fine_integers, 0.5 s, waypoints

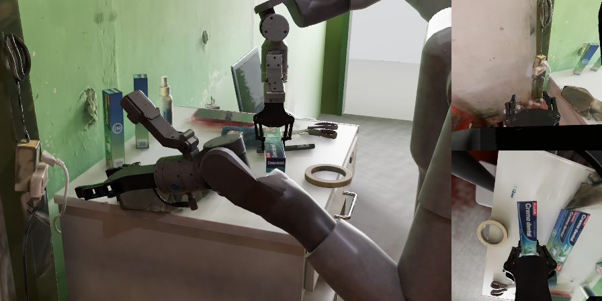R 383 -203 77, -6 17 -98, 95 31 -1, 35. L 570 226 146, 94 -13 -30, -14 -99 0, 72. Camera 76 1012 572, 30 -88 -38, -94 -33 0
38348,-20345,7725,-17538,-24179,-1511,3488,56988,22563,14612,24631,-1706,18034,7232

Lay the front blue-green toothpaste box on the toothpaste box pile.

43735,-19859,10438,-19557,-22771,-1770,2435,56988,22563,14612,24631,-1706,18034,7240
